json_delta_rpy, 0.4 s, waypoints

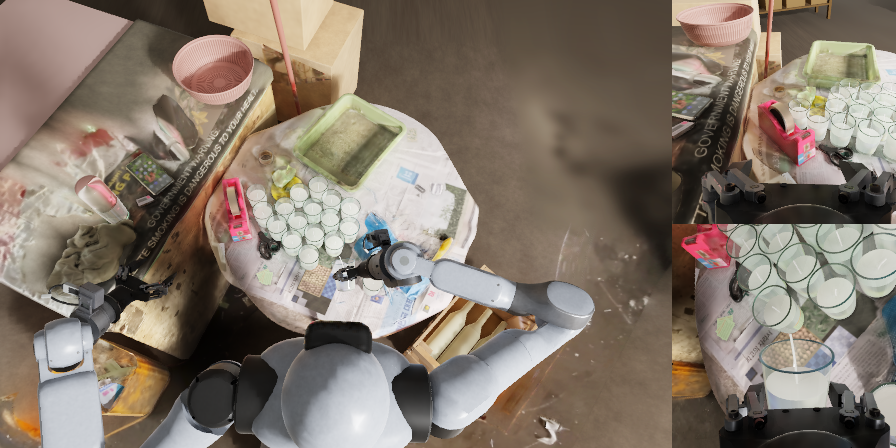R 354 -17 155, 15 47 -87, 38 -84 -38, 63. L 303 455 312, 76 -29 -58, -37 -93 -1, 90. Camera -41 9 1347, 43 0 -91, 4 -100 2

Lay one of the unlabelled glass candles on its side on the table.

{"right": {"position": {"x": -27.0, "y": 127.6, "z": -89.3}, "rotation": {"roll": -16.8, "pitch": 16.6, "yaw": -15.6}, "grip": 0.55}}
